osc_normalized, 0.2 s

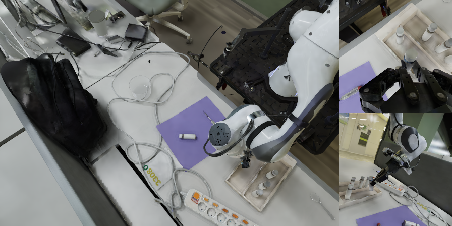R 434 104 117, -45 27 -85, 61 79 -7, 22. Camera 835 95 983, -29 -35 -89, -75 66 -1

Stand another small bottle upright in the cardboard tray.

[-0.047, 0.075, -0.061, 0.103, 0.063, -0.031, 1.00]
